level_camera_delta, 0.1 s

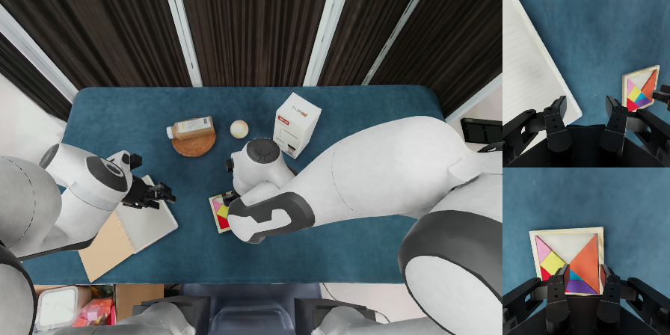R -27 812 232, -16 99 -6, 95 17 26, 42. L -260 780 224, 44 90 -2, 89 -43 19, 54. Camera 856, 0 92 40, 100 0 0

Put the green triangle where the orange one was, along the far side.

R550482492501522495526 L500500500500500500501
